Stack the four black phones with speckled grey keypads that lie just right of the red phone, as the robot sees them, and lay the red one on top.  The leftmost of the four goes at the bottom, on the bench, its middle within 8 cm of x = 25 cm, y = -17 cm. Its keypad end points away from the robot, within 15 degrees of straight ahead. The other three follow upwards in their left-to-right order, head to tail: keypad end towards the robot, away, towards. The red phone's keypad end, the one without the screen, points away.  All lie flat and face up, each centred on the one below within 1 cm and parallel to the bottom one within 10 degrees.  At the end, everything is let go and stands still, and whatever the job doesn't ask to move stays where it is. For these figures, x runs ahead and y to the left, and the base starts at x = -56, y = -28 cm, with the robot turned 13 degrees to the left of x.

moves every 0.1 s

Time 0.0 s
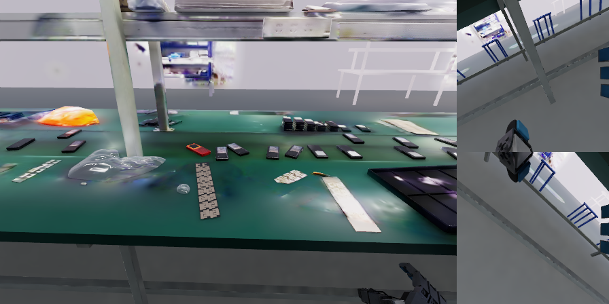C525 R623674361483573566402491484142e622641259 L392696335469538587595508530145e381646247 E500524

R501497493496501499494 L499502494 B500500498
R502493486492502498495 L497504488
R505488476488503498491 L495507479
R507484469483504498490 L493509472
R507482464481504497487 L492511468
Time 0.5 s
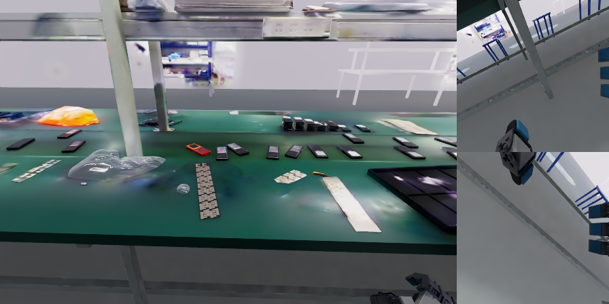C525 R625668349491588547401494491119e631641253 L390699325469537588595508530145e380647238 E500524

R507480461480504497489 L492512466
R507479461480505497484 L492512464
R507479462480505497489 L491512464
R506480462479505497484 L491512464
R506479463480505497490 L492512465
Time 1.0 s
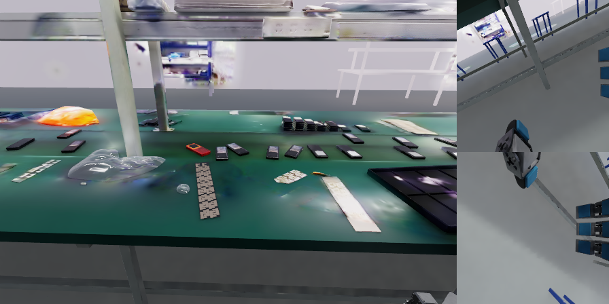C525 R630657327502600507400501502086e633641251 L385705307470537588595508530145e380646223 E500525

R504481467482504497487 L493511468
R504483470484504498491e483504501 L493509470
R503487478488503498492e480505496 L494507477
R502492483491502499500 L496506483
R501496492496501500500 L499503492
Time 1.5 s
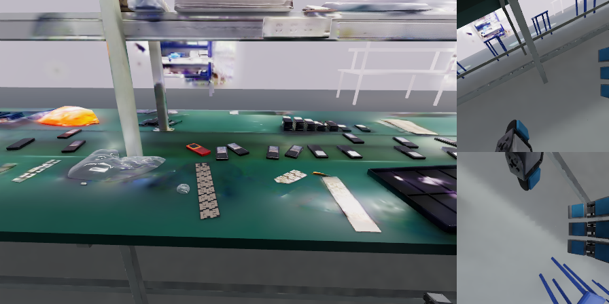C525 R632650314506598482400507506070e627642253 L382708295470537588595508530145e380644214 E500525

Re496501498 L500501498
Re496502497
hold
hold
R500493500e500493500 L500493500e500493500
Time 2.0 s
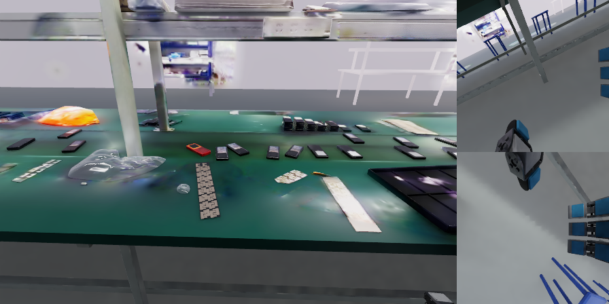C525 R632650314505598482400507507070e627642252 L383709295469538588595508530145e380644214 E500525

R500486500e499486500 L500486500e500486500
R500482500e499482500 L500482500e500482500
R500482500e500482500 L500483500e500482500
R500482500e500482500 L500483500e500482500
R500482500e499483500 L500482500e500482500
